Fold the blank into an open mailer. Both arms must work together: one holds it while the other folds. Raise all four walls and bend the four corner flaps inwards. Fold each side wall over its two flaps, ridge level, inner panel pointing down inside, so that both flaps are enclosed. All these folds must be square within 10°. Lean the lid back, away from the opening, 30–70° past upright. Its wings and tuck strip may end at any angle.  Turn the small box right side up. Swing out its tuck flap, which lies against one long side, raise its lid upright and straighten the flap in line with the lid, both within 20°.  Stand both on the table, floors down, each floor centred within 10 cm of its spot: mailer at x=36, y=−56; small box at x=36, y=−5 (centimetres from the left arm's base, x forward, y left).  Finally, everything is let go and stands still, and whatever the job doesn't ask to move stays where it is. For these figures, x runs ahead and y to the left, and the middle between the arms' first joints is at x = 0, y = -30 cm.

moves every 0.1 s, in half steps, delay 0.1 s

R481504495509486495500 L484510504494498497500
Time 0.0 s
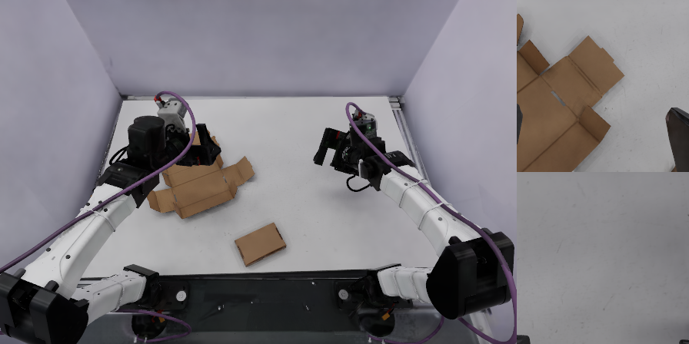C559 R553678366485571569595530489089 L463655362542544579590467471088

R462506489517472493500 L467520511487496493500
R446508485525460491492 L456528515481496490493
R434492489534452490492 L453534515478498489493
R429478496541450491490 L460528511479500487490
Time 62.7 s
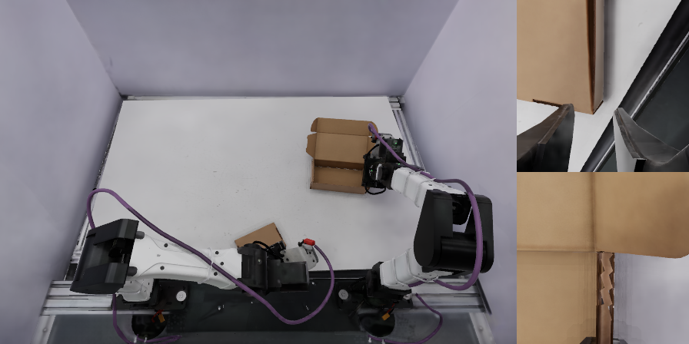C559 R588708366507583555599500488006 L504697296522586547542535416023

R497504495 L505508497
R500504496 L503504498
R500504496
R502504495
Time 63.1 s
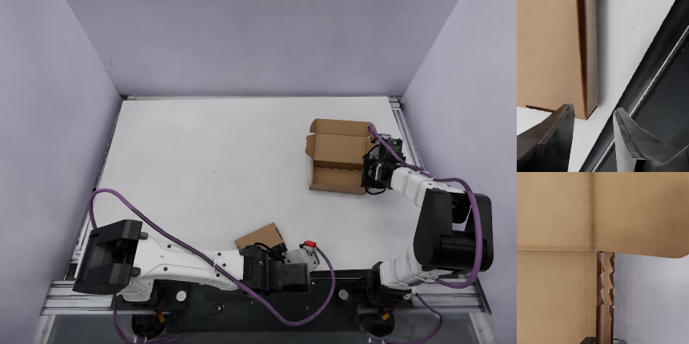C559 R588709366506583555599500489006 L505698295522586546542535416023

R500504496
R500504496
R500504496
R500504496
R500504496
R500504496
R500504496
R500502496
R500504496
R500502496
R500502496
R500502496
R500502496
R500502496
R501502497
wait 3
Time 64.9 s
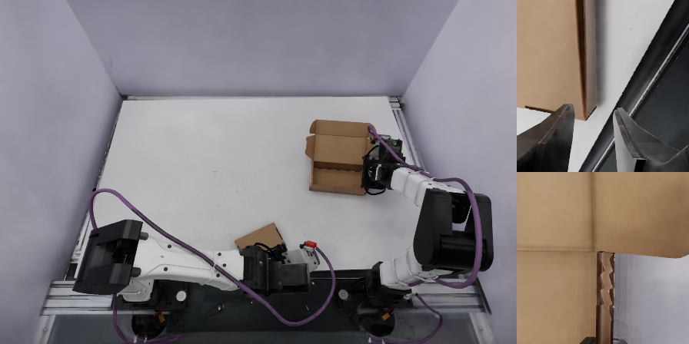C559 R588709365506584555599500489006 L505698295522586546542535416023

R500500500500500500518
R500500500500500500518
R500500500502500499517
hold
hold
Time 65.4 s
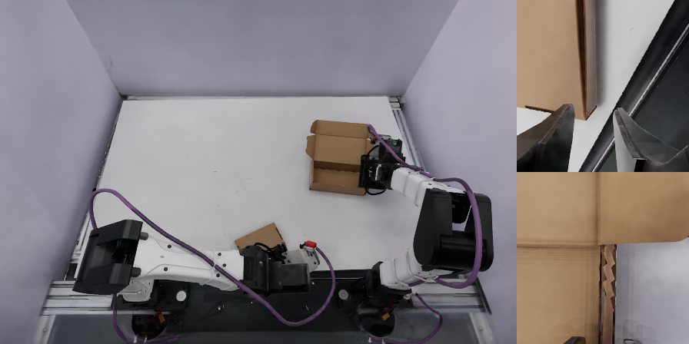C559 R588709365506584554599500489023 L505698295522586546542535416023

R500496504
R501494506
R501468497
R500442491
R497416483
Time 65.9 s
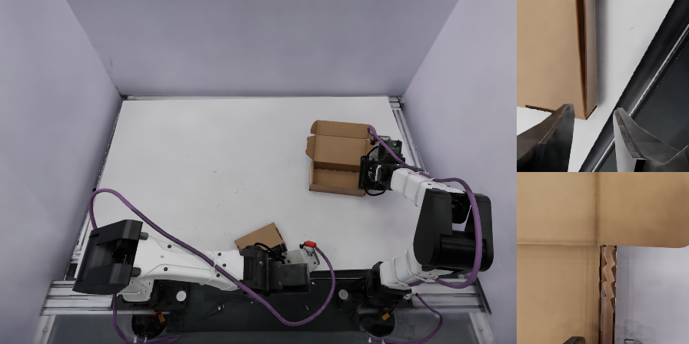C559 R588709364506584554599500489023 L504698295522586546542535416023

R496398481
R475388475498500501500
R453388460491500500500
R425398455485502502492
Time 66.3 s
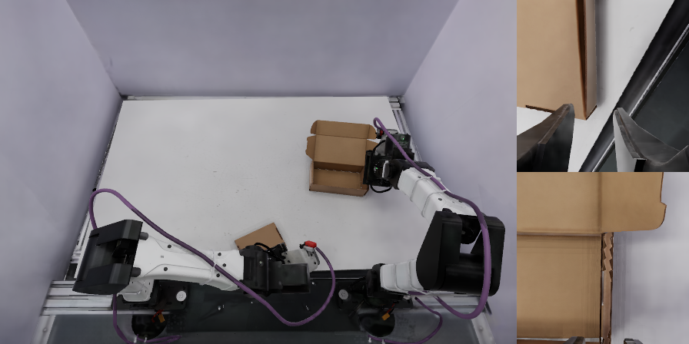C559 R586694361506583556599500489023 L505698295522586546542535416023

R408404455482502501492
R404414467482506501478
R403420478482510501483
R438448484486512499491
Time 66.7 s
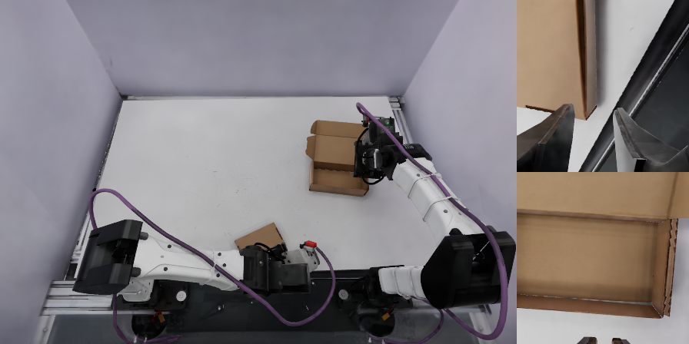C559 R569679359502585553600501494000 L505698295522586546542535416023

R473478485486514499500
R505502481486514496500
R513500486491512496500
R510496494495508496500
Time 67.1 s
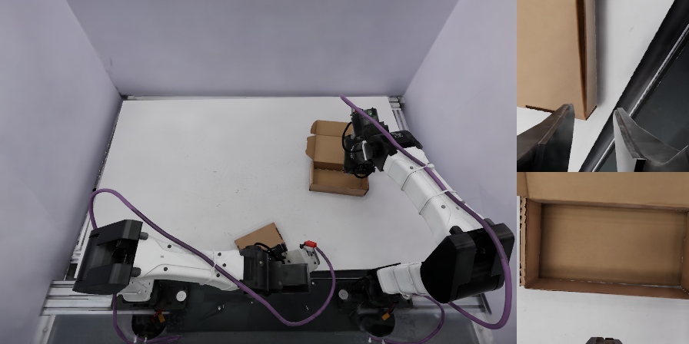C559 R564677357503588548600501492000 L505698295522586546542535416023

R509492500498506497500
R505490502
R504492503
R501494502
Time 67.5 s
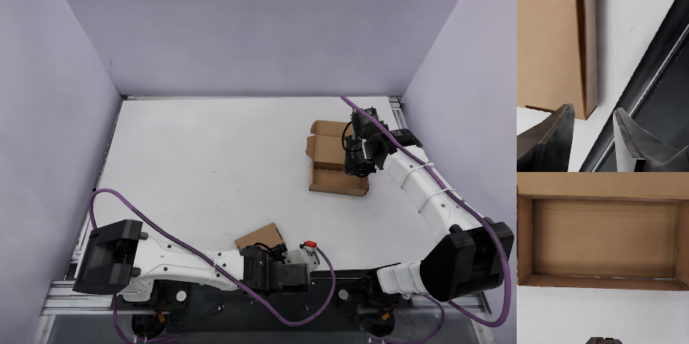C559 R565677357506588547599500489000 L505698295522586546542535416023

hold
hold
hold
hold
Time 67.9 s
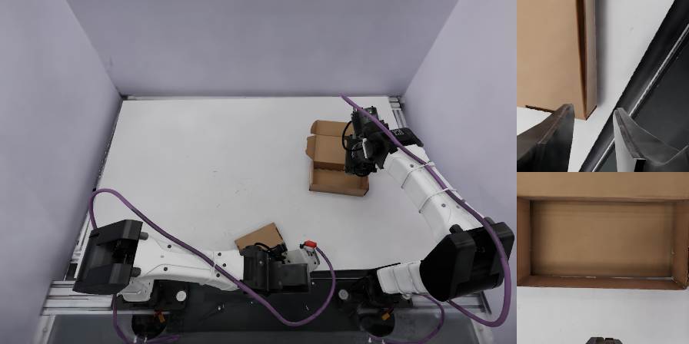C559 R566676357506588547599499489000 L505698295522586546542535416023

R483504491502484503500
R467508482505468504500
R451512470506452506500
R442516461507442508500
R434514459507436508500
R432514465509434509500
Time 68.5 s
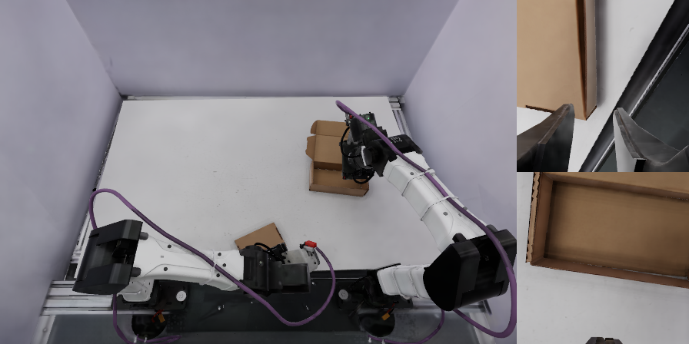C559 R560678352495588548600501507000 L505698295522586546542535416023

R432516465509432509500
R431518463509432509500
R433516462509432509500
R430516461510432510500
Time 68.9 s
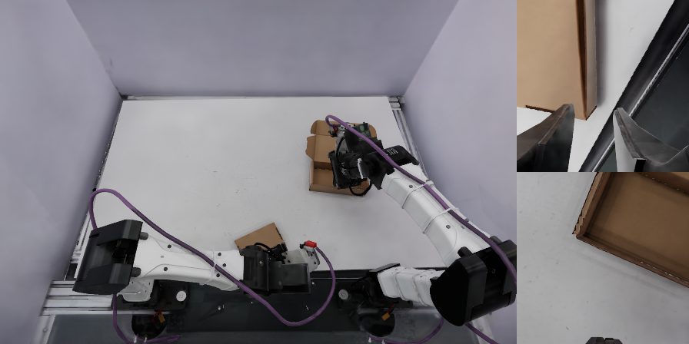C559 R552680347481586546594503534000 L505698295522586546542535416023

R432516460510432510500
R431516458509430511500
R431516458509430511500
R431516458510430513500
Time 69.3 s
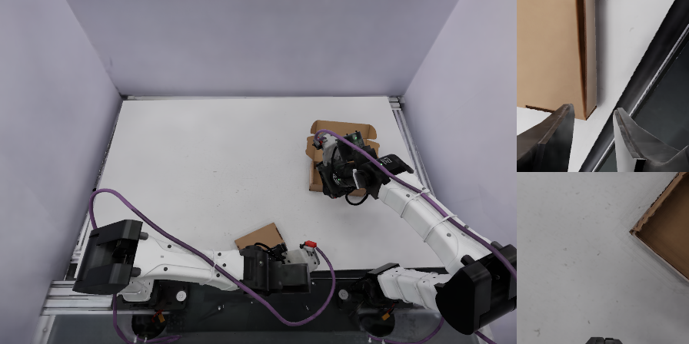C559 R544682342466585540581505558000 L505698295522586546542535416023

R432516456510430513500
R431516454510432513500
R431512454510432513500
R430514452510430513500
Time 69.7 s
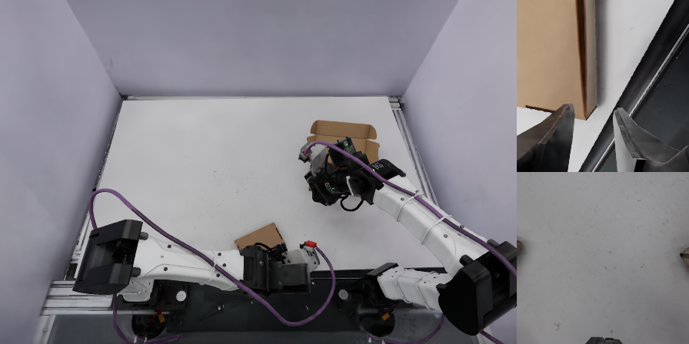C559 R536684337453583531562505579000 L505698295522586546542535416023

R432520451508430514500
R432528448507430512500
R431546442504432511500
R428558437504432511500
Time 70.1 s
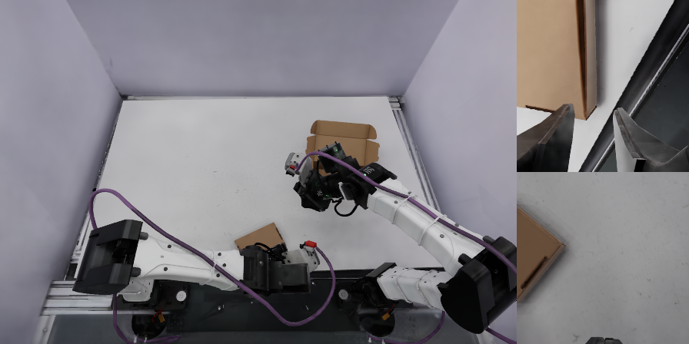C559 R528685332444581519537504593000 L505698295522586546542535416023

R427564435505432513500
R428562437506432515500
R427558440506432515500 L497512504
R432552444505436518500 L499522507
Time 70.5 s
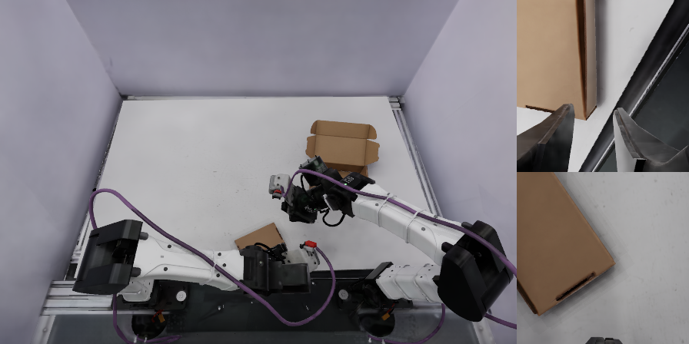C559 R520694325440580505513504599000 L505698295522586546542535416023

R444540453504448516500 L498526508
R464542465502464515500 L495536512
R478542473501476513500 L493540513
R487542477499482510500 L495536512
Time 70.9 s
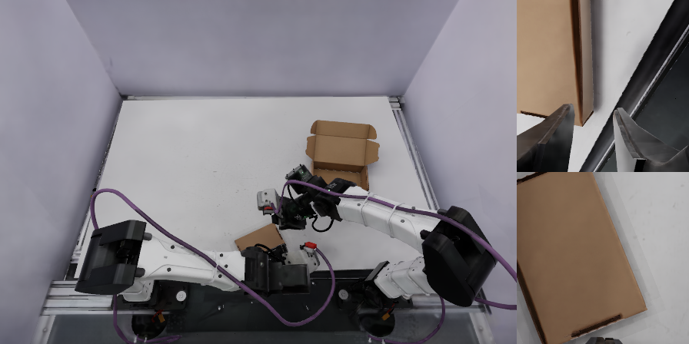C559 R513700321438578495493501600000 L505701295522586546541535416023

R491536475498486508500 L496536514
R490526478499486510500 L497532515
R490522478499488510500 L496532514
R491522475498488508500 L496530514
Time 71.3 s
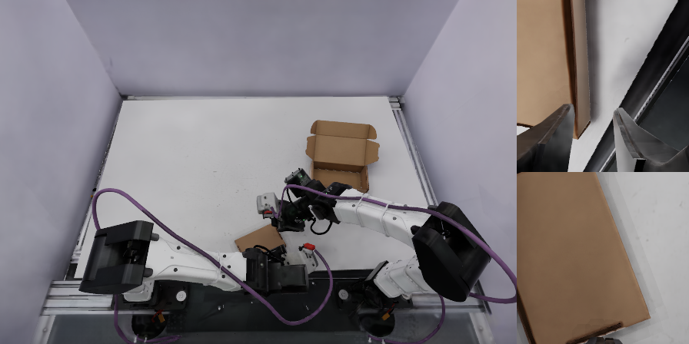C559 R513704321437578495492500600000 L505705297522586547541535416023

R493526474495488507500 L497522511
R494528473495488507500 L496518509
R496530472494488506500 L495512507
R496524472495488507500 L492512507
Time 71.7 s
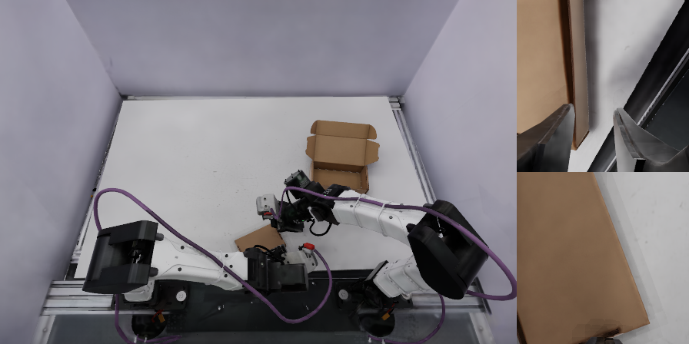C559 R513706321437578495492500600000 L505706297523585547541535416023

R494516473495488507500 L492512507
R494512473495488507500 L492512507
R494510473495488507500 L492510507
R496510472495488507500 L497506502
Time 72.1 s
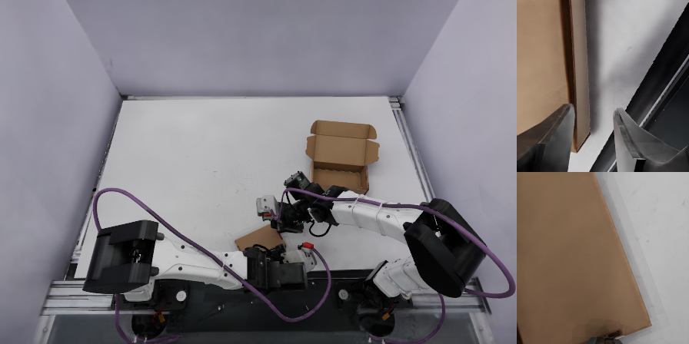C559 R512707322437577495492500600000 L504708298522586547541535416023

R496512472494488506500
R497510474496490505500
R500508479495492503500
R504508482496494500500
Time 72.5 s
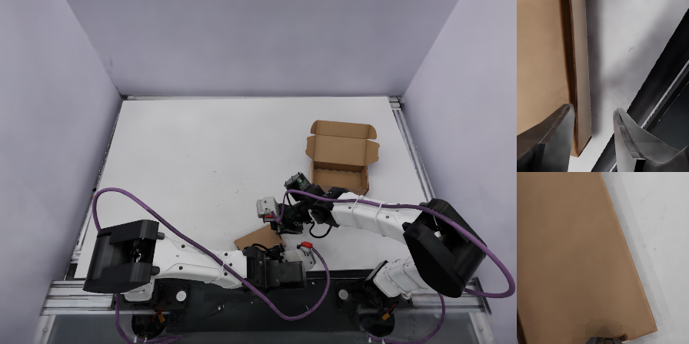C559 R511707320434575493489500599000 L504708298523586546541534416023

R505508484495496498500
R507508487495498496500
R508508486495498496500
R508510486495498496500
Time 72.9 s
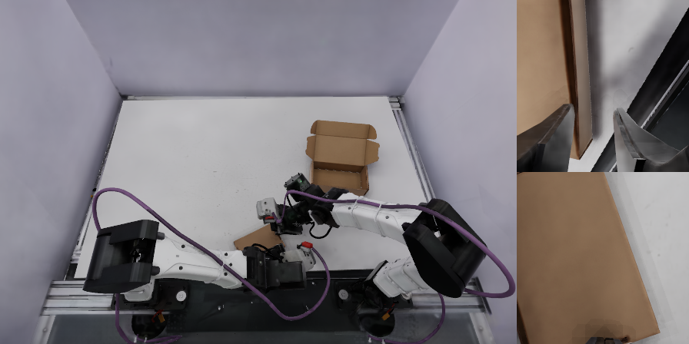C559 R511707320434575492487499599000 L504708298523586546541534416023

R509510488495500496500 L499504498500498500500
R508508489495500496500 L500510496500494500500
R508508489495500496500 L500516496
R508508489495500496500 L501520497
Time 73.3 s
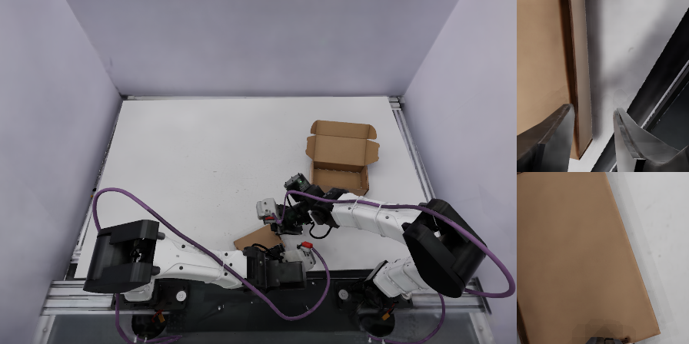C559 R511707320434574492487499599000 L504709298522586546541535416023

R508508489495500496500 L500514500
R508508489495500496500 L502508499
R508508489495500496500 L502508499
R508508489495500496500 L502508499
R508508489495500496500 L502508499
R508508489495500496500 L502508499
R509508488495500496500 L502508499
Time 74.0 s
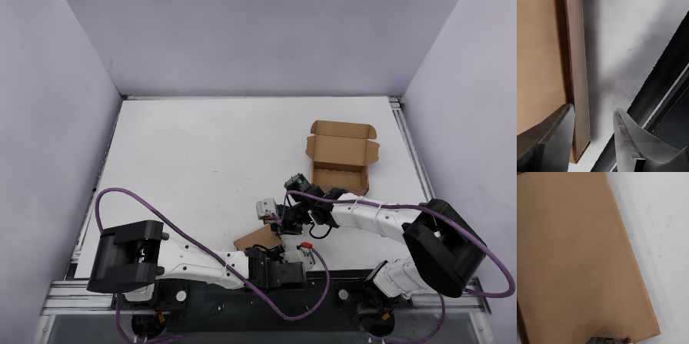C559 R511707320434574492487499599000 L504710298521586546542535416023

R509508488495500496500 L502508499
R509508488495500496500 L503508494
R508508489495500496500 L507508487
R509508488495500496500 L507508487
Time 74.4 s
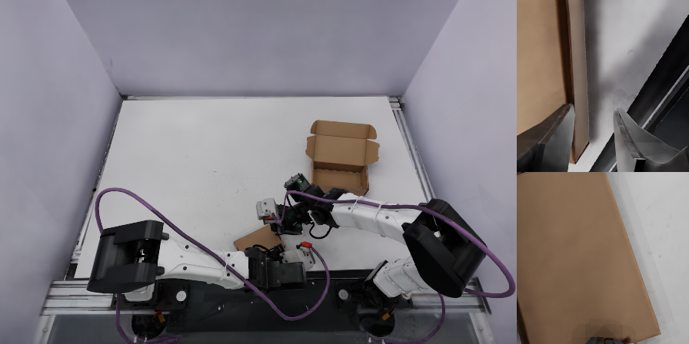C559 R511707320434574492487499599000 L504710298521585547543535417023

R508508489495500496500 L511508483
R508508489495500496500 L512508480
R509508488495500496500 L512508480
R508508489495500496500 L509506483
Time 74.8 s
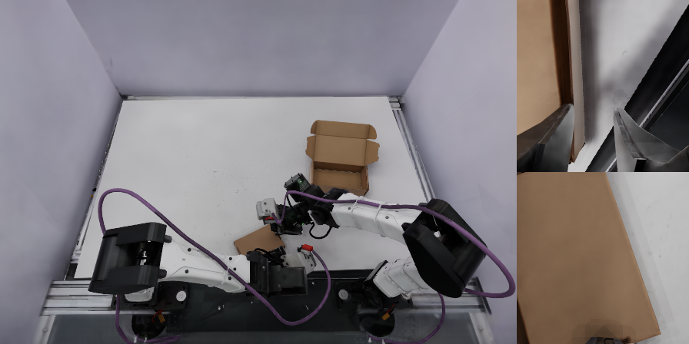C559 R511707320434574492487499599000 L505710297522585549543537417024

R509508488495500496500 L507506487
R509508488495500496500 L506504490
R508508489495500496500 L504504491
R509508488495500496500 L504504491
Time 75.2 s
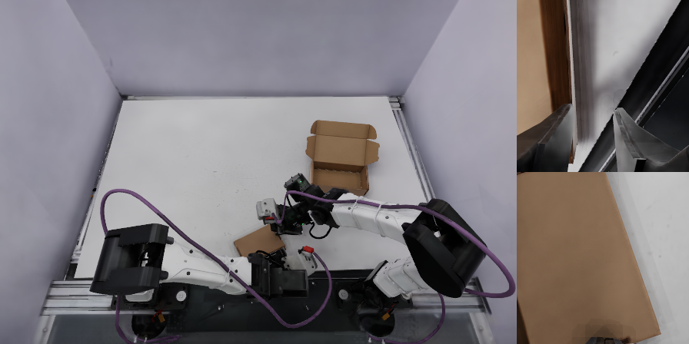C559 R511707320434574492487499599000 L505710296522585549543536417024

R508508489495500496500 L502504492
R509508488495500496500 L502504492
R508508489495500496500 L503502494
R509508488495500496500 L502502495
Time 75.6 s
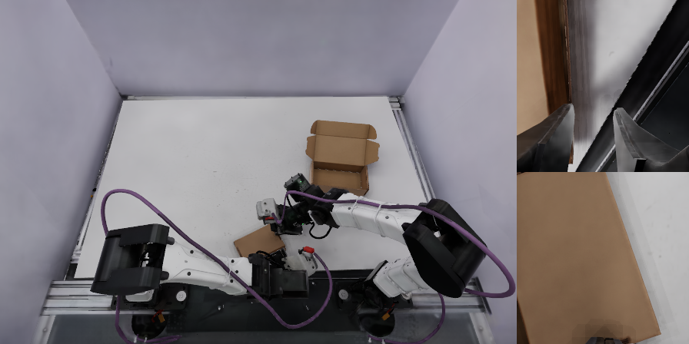C559 R511707320434574492487499599000 L506710295522585548544535417024

R509508488495500496500 L500502496
R509508488495500496500
R510508490495500496500
R510508490495500496500
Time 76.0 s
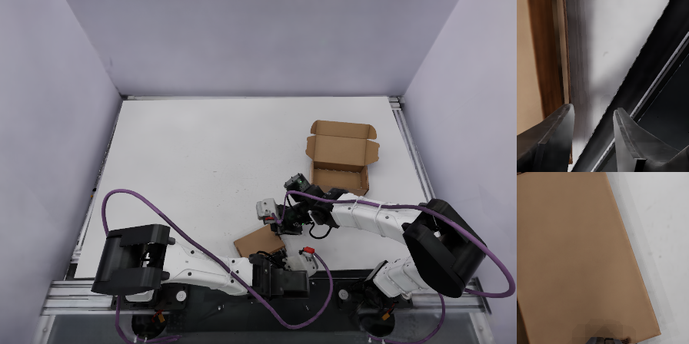C559 R511707320434574492486499599000 L506711295522586547544534417024

R510508490495500496500
R510508490495502496500 L497498502
R510508490495502496500 L497498504
R510508490495502496500 L497498504
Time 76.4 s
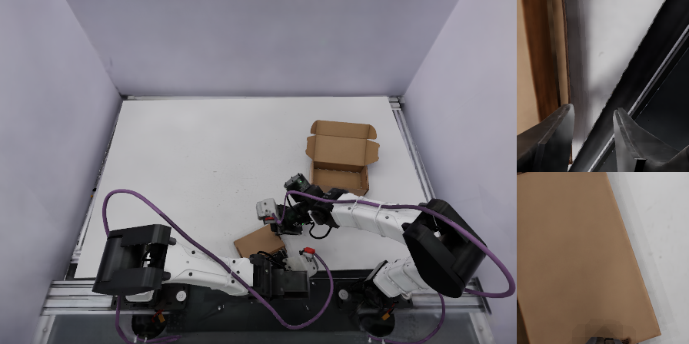C559 R511707320434574491486499599000 L506711294522586546544534417024

R510508490495502496500 L497486502505500504500
R510508490495500496500 L498476501509500504500
R509508491495500496500 L495476507516500507500
R509508491495502496500 L493478513520500507500
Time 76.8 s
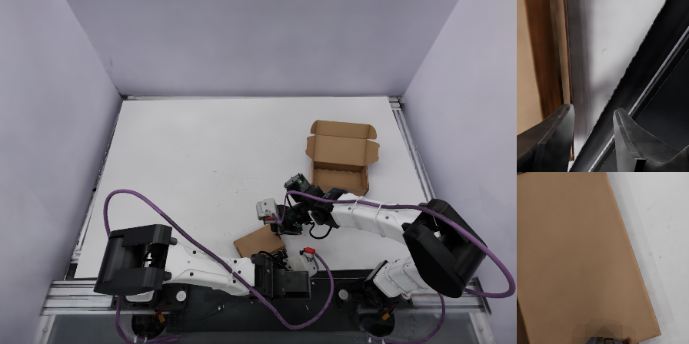C559 R511707320434574491486499599000 L505710295519586548543536417024

R510508490494502494500 L498484513518500504500
R510508490494502494500 L498486517518500504500
R510508490495502496500 L499484519521500504500
R510508490494502494500 L503482517517500502500
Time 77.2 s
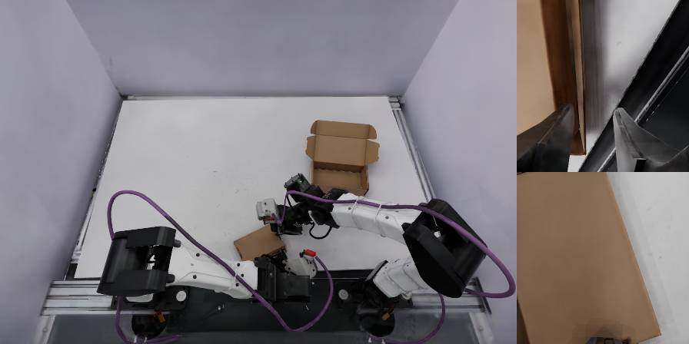C559 R511707320434574491486499599000 L504710296515583553541544420024

R510508490494502494500 L506482510513500499500
R510508490494500494500 L507482508510500497500
R510508490494502494500 L510482506509500495500
R510508490495502496500 L509484504507502496500
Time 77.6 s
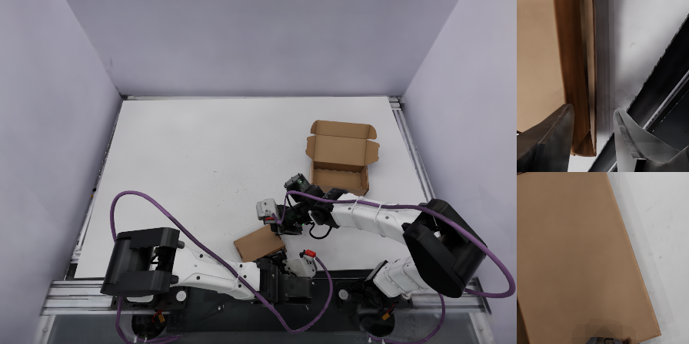C559 R511707319434574491486499599000 L503710297513582556540547421024

R510508490494502494500 L511486503506502494500
R510508490494502494500 L510488501504500495500
R510508490494502494500 L508490502
R510508490494502494500 L507490501
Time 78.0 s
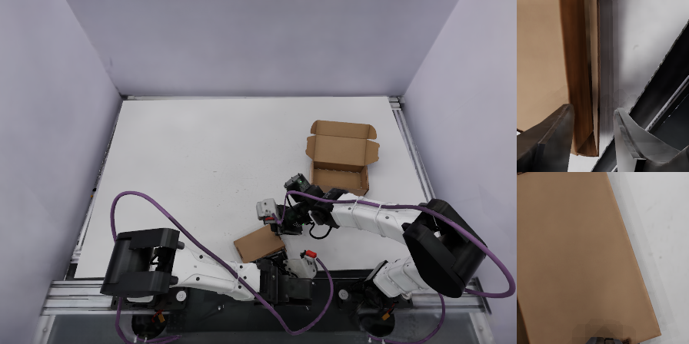C559 R511707319434574491486499599000 L504709298514580558540549422024

R509508491495502496500 L503494501
R510508490495502496500
R510508490494502494500
R510508490494502494500 L499504498509500504494
R510508490494502494500 L501510497521500509494
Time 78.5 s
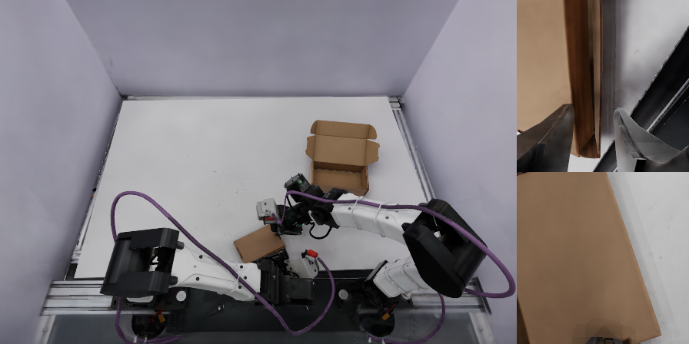C559 R511707319433574491486499599000 L504708298515580559540549423023

R510508490494502494500 L497516499525500511493
R510508490494502494500 L490524503524500514500
R510508490494502494500 L483518510516498512500
R510508490494502494500 L483512514515496510500
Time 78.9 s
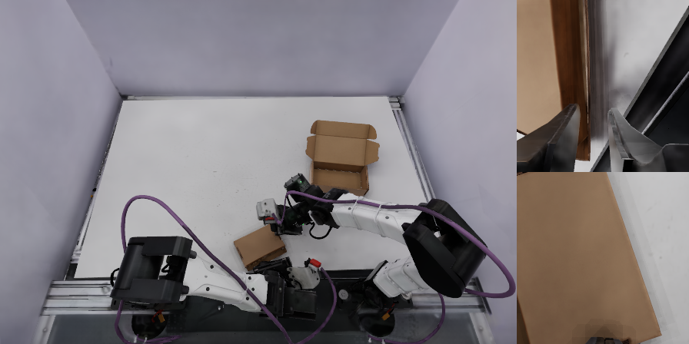C559 R511707319433574491486499599000 L505710297512574566537559428017

R510508490494502494500 L482514512515498510500
R510508490494502494500 L483516510512498509500
R510508490494502494500 L484520509510498510494
R510508490494502494500 L484520511513498511494
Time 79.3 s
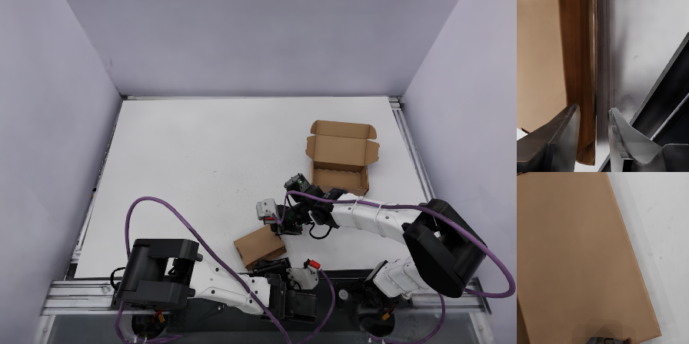C559 R511707319433574491486499599000 L504710298511571570537562431016

R510508490494502494500 L484518511510498510495
R510508490494502494500 L486516508508500510500
R509508491495502496500 L489510504504500507489
R510508492495502496500 L489508504503500505489
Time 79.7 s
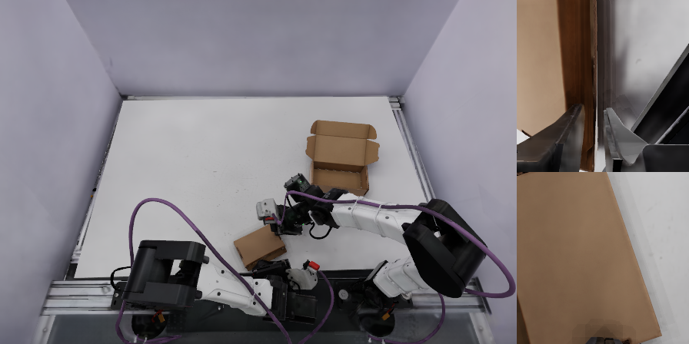C559 R511707319433574491486499599000 L504711299509569572536565433005

R510508492495502496500 L488510502503500505495
R510508492495502496500 L489510504503500505500
R510508492494502494500 L489510504503500505500
R510508492495502496500 L489508504503500505500
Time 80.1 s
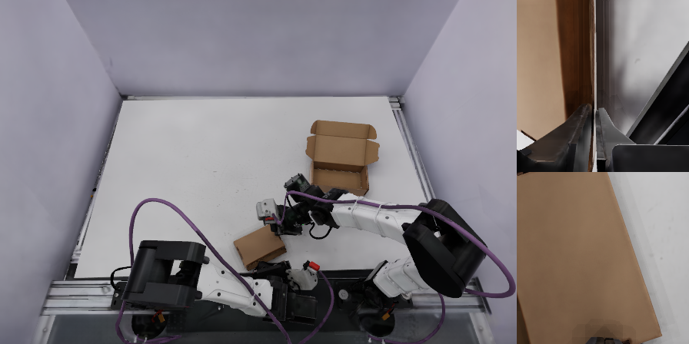C559 R511707319433574491486499599000 L504712298510568572535566433002

R508508493495502496500 L489508504
R508508493495502496500 L490506506
R508508493495502496500 L490506506
R508508493495502496500 L492506502
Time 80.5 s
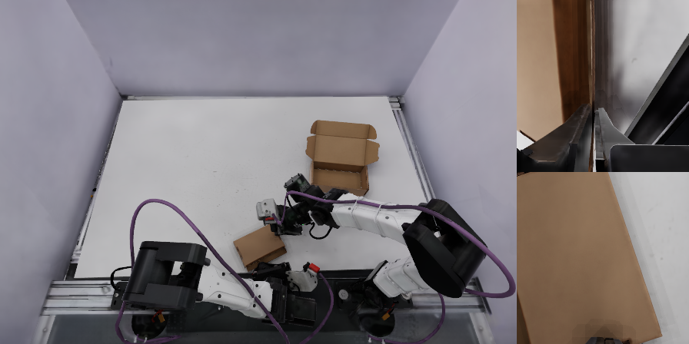C559 R511707319433574491486499599000 L504712298510568573535566434001

R508508493497502495500 L492504502
R508506493495502496500 L493504504
R508508493495502496500 L493504504
R508508493495502496500 L493504504
R506492499495502496500 L492504502
R502478503497502495500 L492504502
R511452516495502496500 L492504502
R521428529 L493504504
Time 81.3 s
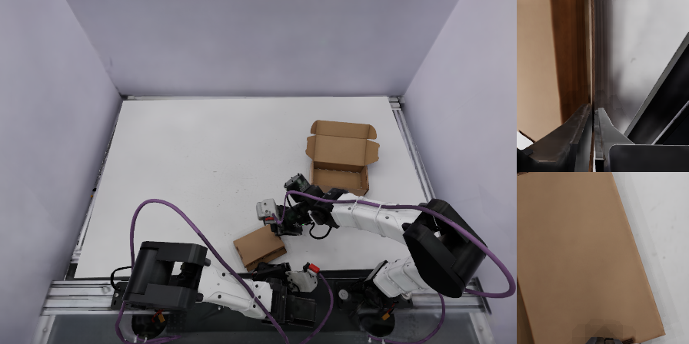C559 R512707318436576488486503599000 L503712298510567574535567434001

R516420541 L494504501
R489400566511502512500 L501488497
R465388577517500518500 L504472495494498501499
R447390587519502522500 L501444502493498499499
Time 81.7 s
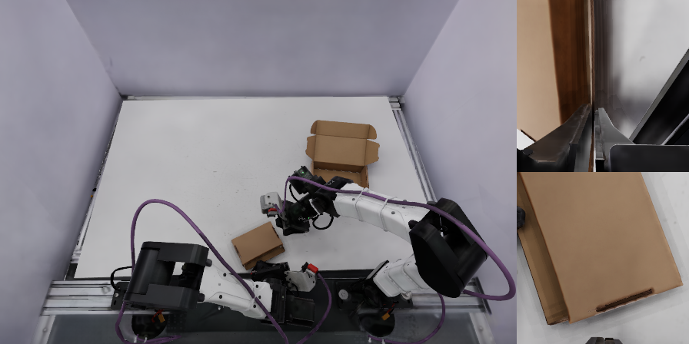C559 R516701320440579485489511599000 L501712299508566575532570436001

R443402591519502522500 L500418509493498495499
R451430580515502519500 L503408510491498489499
R453440584514504517500 L498396517490500487499
R447436589515506519500 L493396524490500487499
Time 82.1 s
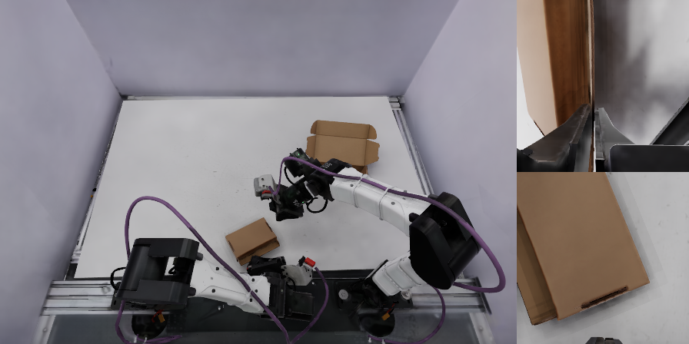C559 R511694327438577486490510599000 L498704302504566575533570437001

R445432590518506520500 L490410526490502490499
R440430598517508523500 L478420535489502492499
R438434599517510523500 L470428540489504492499
R441436595515510523500 L469440538489504492499
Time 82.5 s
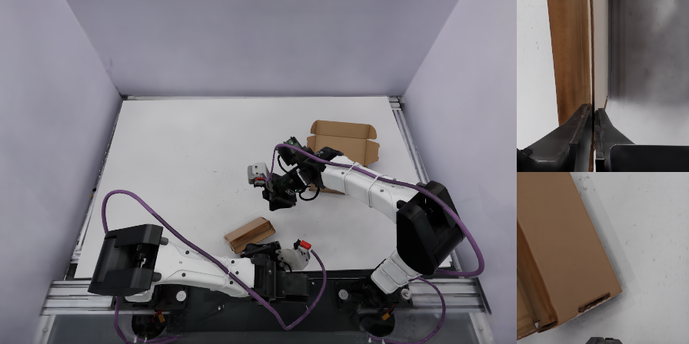C559 R505690335435575488492509599000 L494693309504567575537568437001

R436438600517510523500 L460450543490506494499
R433436606518510524500 L462458546489506492499
R435434605518510524500 L467466544491508491499
R432436609518512524500 L473468550490508487499
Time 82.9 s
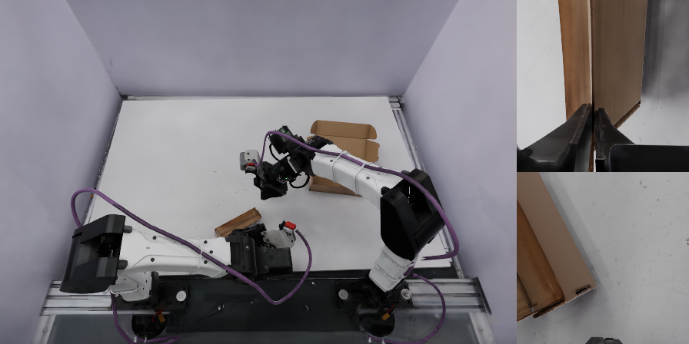C559 R498689344433574489495509599000 L483688317499568573537568437001

R432438609518512524500 L476472552491508484499
R432438604519512526500 L482476549493508483499
R431438607519510526500 L482478554493510483499
R430438608519512526500 L484478557495512482499
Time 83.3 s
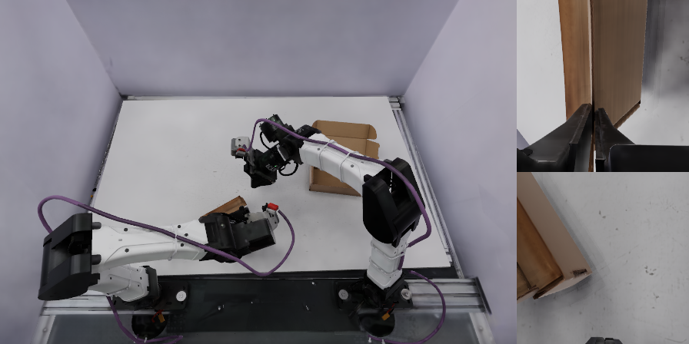C559 R492689352431572492499510599000 L473687325497571571539566436001

R431434607521510525500 L489480554495512482499
R433436606521512525500 L487478560496512481499
R432438604521512525500 L489478563498514480499
R436438600521510525500 L493478561500514479499
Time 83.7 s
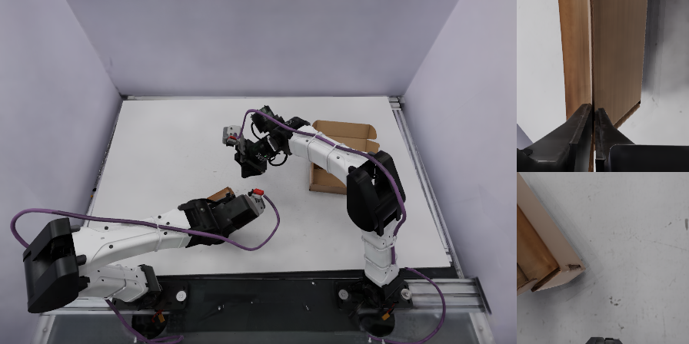C559 R485688360429570494502510599000 L465688333495573568541564435001

R435440601521510525500 L491474567502514478499
R437442601521512525500 L493472570503516477499
R441440595520510523500 L497470568504516479499
R442442594520510523500 L493472573507516480499
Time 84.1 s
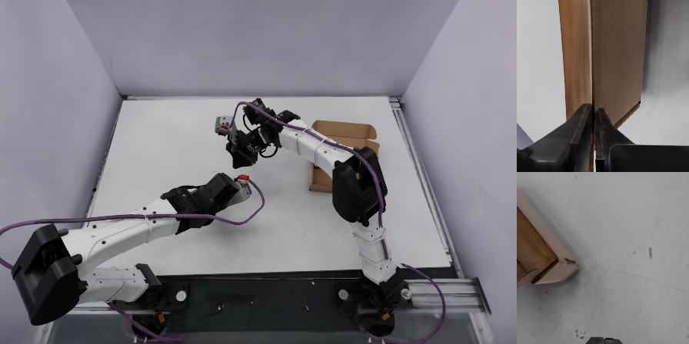C559 R476689370426567498506510599000 L455689342493576564544560434001

R447440589520510523500 L497472573507520480499
R450442583519510522500 L497474573510518481499
R464442566517508518500 L513474559511520483499
R469444559519506517500 L522476552511520483499
